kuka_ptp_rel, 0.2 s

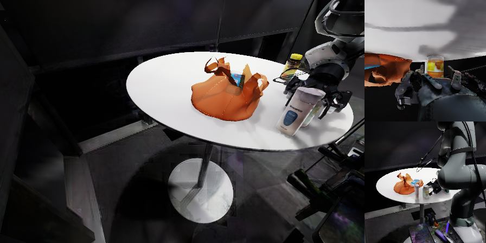R joints -13 27 -9 -132 54 98 -164, 385 49 37, -18 89 -42, -98 -21 -2, 78. Camera 289 524 253, 64 -44 -62, -54 -84 4

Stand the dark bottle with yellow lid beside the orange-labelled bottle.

PTP_REL {A1 -1.21, A2 -1.61, A3 -0.97, A4 1.71, A5 -2.54, A6 -2.17, A7 1.79}
GRIP(72.4)
